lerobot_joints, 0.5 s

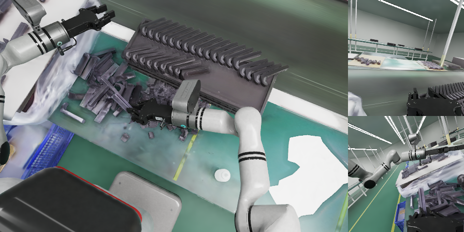R joints 47 111 -106 -49 -68 -75 108, 293 101 146, -21 92 -32, 91 6 -41, 11. L joints -7 -112 61 89 102 52 -132, 505 297 212, 91 -35 -24, -31 -93 19, 35. Camera 176 -93 763, 24 12 -96, 45 -89 0
{"right_j1.pos": 46.5, "right_j2.pos": 111.0, "right_j3.pos": -106.3, "right_j4.pos": -48.8, "right_j5.pos": -68.2, "right_j6.pos": -75.0, "right_j7.pos": 107.9, "right_grip.pos": 18, "left_j1.pos": -6.5, "left_j2.pos": -111.8, "left_j3.pos": 61.1, "left_j4.pos": 88.7, "left_j5.pos": 101.9, "left_j6.pos": 51.5, "left_j7.pos": -132.5, "left_grip.pos": 54}

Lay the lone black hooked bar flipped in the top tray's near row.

{"right_j1.pos": 33.6, "right_j2.pos": 114.2, "right_j3.pos": -101.6, "right_j4.pos": -51.6, "right_j5.pos": -60.9, "right_j6.pos": -73.6, "right_j7.pos": 112.0, "right_grip.pos": 0, "left_j1.pos": -3.6, "left_j2.pos": -110.8, "left_j3.pos": 62.7, "left_j4.pos": 87.6, "left_j5.pos": 87.6, "left_j6.pos": 61.1, "left_j7.pos": -141.0, "left_grip.pos": 53}
